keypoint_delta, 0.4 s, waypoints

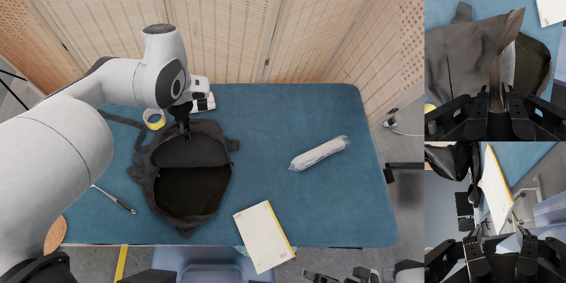R 291 845 -87, -88 29 37, 26 96 -12, 50. L -89 646 322, 7 97 -24, 6 -24 -97, 15. Camera 888, -1 91 41, 100 1 0

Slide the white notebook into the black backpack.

R460558524504444495476450508 L499498497499505515500497486
